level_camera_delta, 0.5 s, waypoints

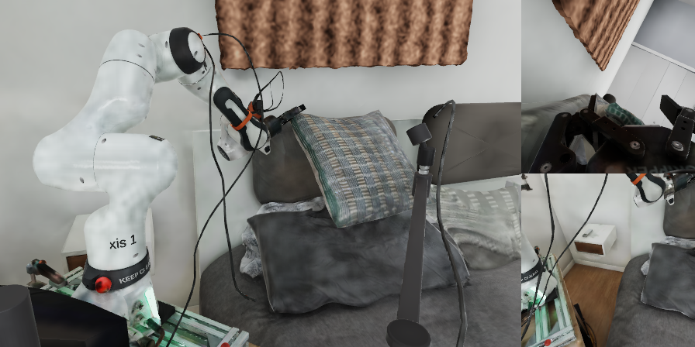R 144 232 1392, 78 -34 52, 34 -46 -82, 88. Camera 830, 0 33 94, 100 0 0

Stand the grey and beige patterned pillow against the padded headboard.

R454512464500500500499
